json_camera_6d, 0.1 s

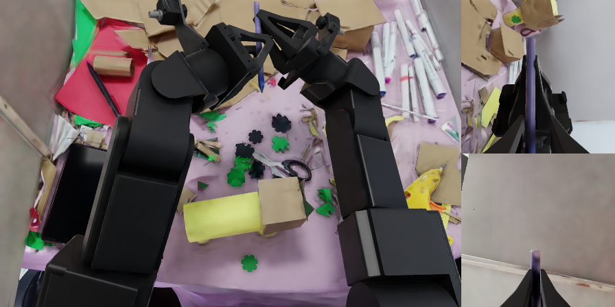R 46 -188 540, -78 -59 -18, -45 34 83, 6. L 40 -141 510, 68 -47 56, 44 -34 -83, 21. Camera 657, 3 -38 -92
{"right": {"position": [0.046, -0.188, 0.540], "rotation": [0.431, -0.729, 0.532, -0.447, 0.339, 0.828], "gripper": 0.006}, "left": {"position": [0.040, -0.141, 0.510], "rotation": [-0.582, -0.813, 0.023, 0.442, -0.340, -0.830], "gripper": 0.021}}

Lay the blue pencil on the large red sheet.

{"right": {"position": [0.045, -0.188, 0.540], "rotation": [0.431, -0.729, 0.532, -0.447, 0.340, 0.827], "gripper": 0.004}, "left": {"position": [0.038, -0.140, 0.514], "rotation": [-0.583, -0.812, 0.030, 0.443, -0.348, -0.826], "gripper": 0.015}}
